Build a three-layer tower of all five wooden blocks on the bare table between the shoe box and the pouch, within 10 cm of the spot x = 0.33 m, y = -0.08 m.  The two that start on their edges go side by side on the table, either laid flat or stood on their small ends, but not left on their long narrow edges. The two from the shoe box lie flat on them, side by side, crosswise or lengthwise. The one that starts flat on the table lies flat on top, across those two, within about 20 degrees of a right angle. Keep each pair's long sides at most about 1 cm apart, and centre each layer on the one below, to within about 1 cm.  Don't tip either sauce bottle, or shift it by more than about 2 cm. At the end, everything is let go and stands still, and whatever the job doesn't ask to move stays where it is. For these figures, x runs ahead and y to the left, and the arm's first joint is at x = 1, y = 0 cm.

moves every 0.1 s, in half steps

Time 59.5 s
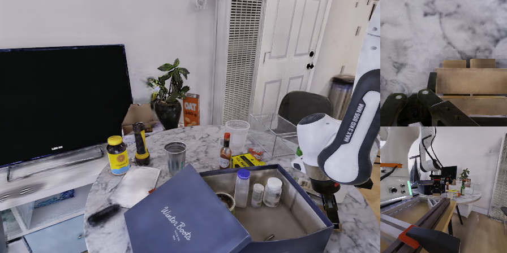C526 R613640366535592484461499408075e608473333

hold
hold
R498502501501498502514
R498500501501498502513
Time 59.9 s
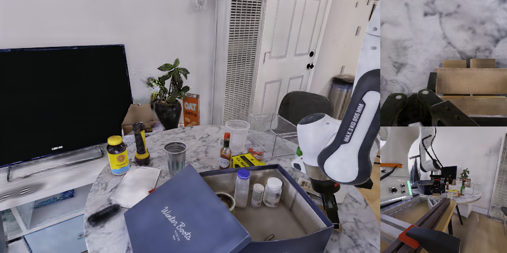C526 R613640367535592484461499408078e608473333

R498500501501498502513
R500500500500500500507
R499486498
R499474498
R493450503
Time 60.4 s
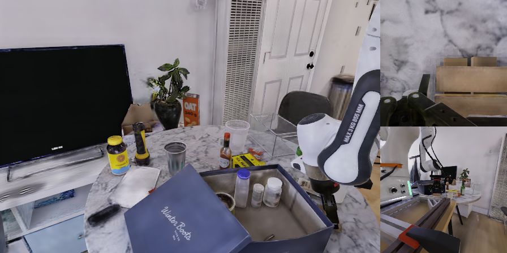C526 R612640367534593485462499408088e608473333

R489426510498502501500
R482392531495504504500
R475368550495506507500
R462360583494508510500
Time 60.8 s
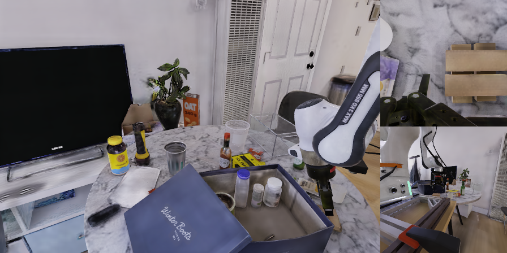C526 R608629373531594483459497409088e615468330

R455362606492512511500
R444380623491516509500
R432398630491518504500
R421426636492518502500
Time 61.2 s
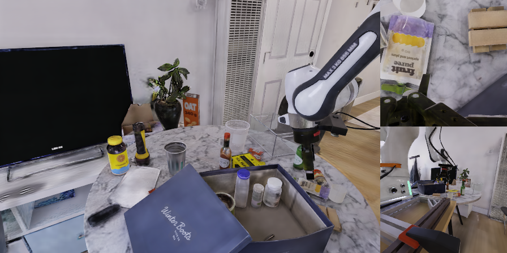C526 R599611392523595480452493412088e622465330

R413450637494518496500
R404486637496520495500
R400510637497520495500
R396542621501522493500
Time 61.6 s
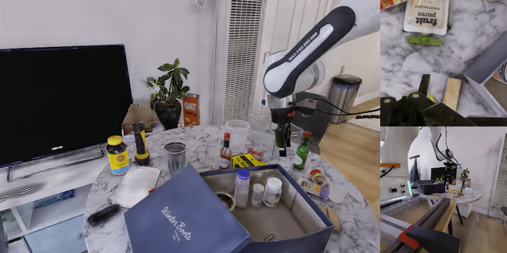C526 R585607412518596479445492417088e614472337

R396560603503524492500
R406580572506522490500
R418592546506522490500
R442600521506518490500
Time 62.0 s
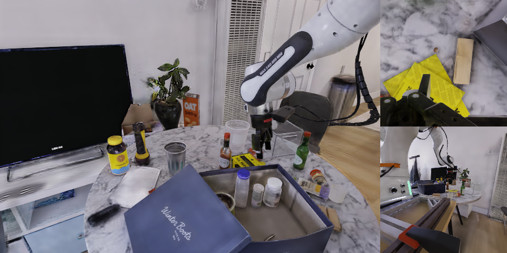C526 R572619422517597480437495422088e603485346

R462602509507516492500
R484586503505512493500
R496570500505510496500
R500546500505508496500
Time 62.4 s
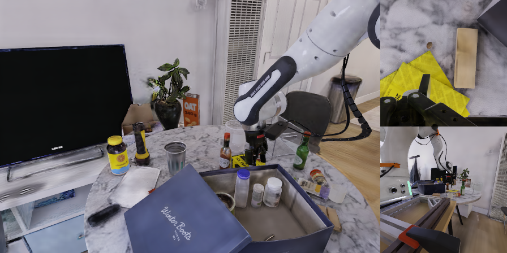C526 R570633422519596481434498425088e598494350

R500530500504506498500
R497518499504504498500
R497512499
R497504499
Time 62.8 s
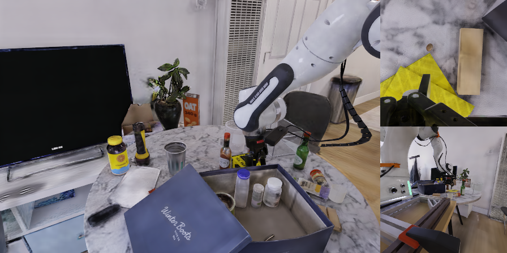C526 R570637422519596482434499425088e597496351

hold
R497496499
R497494499
R496494497
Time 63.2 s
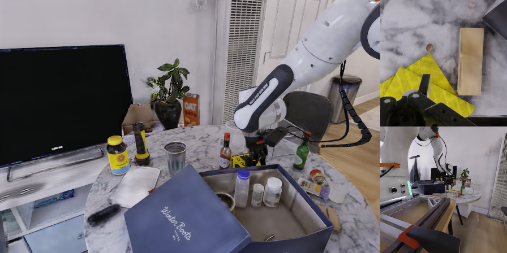C526 R570638422519597482433499426088e597497351

R496494497
R499494498
R499494498
R500494500
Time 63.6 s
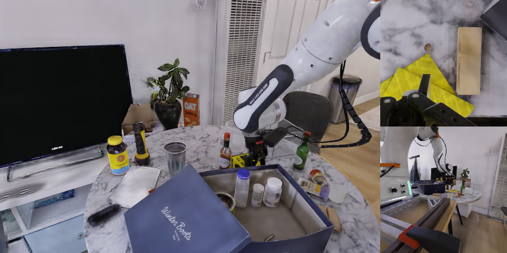C526 R570638422519597482432500427088e597497351

R502494499
R502494499
R502496499
R503496496
R504498498
